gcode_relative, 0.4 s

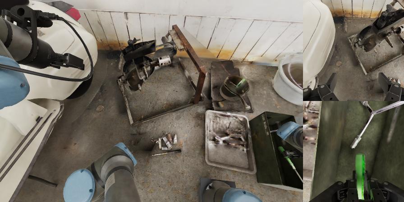R 236 -680 142, 0 0 -100, 10 -100 0, 20. L 372 340 617, 49 2 -87, 0 -100 -2, 88. Camera 73 0 939, 49 10 -87, 11 -99 -5

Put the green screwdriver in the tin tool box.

T1 G91 G1 X0.1 Y0.0 Z-23.5 A0.0 B0.0 C0.0 S0.0
